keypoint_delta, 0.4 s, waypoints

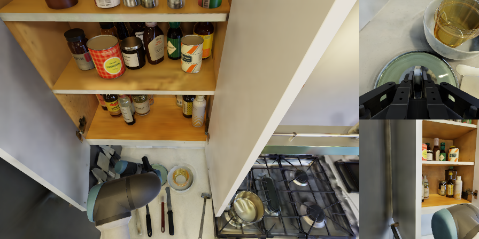R -176 1231 541, 57 79 23, 39 -1 -92, 13. Camera 1305, -1 78 63, 100 1 0

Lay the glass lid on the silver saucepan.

R491423500503501490494501513
